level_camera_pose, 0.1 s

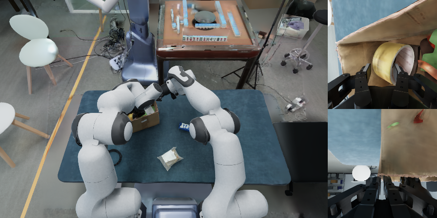R -116 1019 775, -86 48 -18, 20 -2 -98, 5. L -249 1072 666, -60 79 -8, 79 61 7, 42. Camera 1182, -2 83 56, 100 2 0
R471755444414548482520498402005 L438768416440579492579561507042

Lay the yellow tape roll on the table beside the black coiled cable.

R471756444414548482519498402000 L437770416440580493579560508042
